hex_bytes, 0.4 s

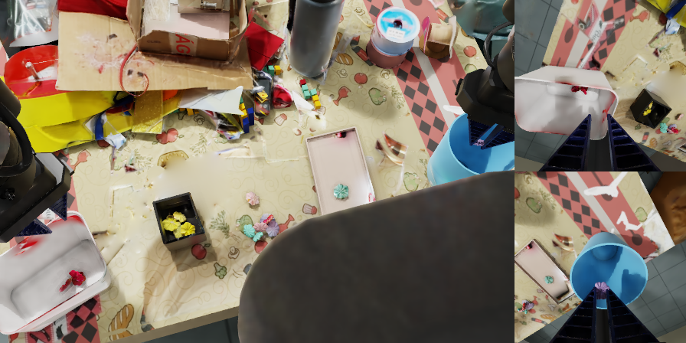R 307 676 303, -1 100 0, 93 1 -36, 14. L -267 680 190, 0 100 0, 70 0 72, 23. Camera 836, 0 93 36, 100 0 0

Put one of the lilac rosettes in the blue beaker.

84784BBB87FF80D808FFF800800800800800800C8C
